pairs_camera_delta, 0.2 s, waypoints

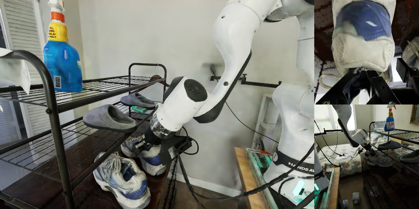R -65 182 540, -47 64 61, -68 19 -71, 39. Camera 404, 4 -96 -28

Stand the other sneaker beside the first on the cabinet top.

position x=+2 y=+0 z=-1 rotation rx=-0.1 ry=+0.1 rz=-0.1 grip=+9
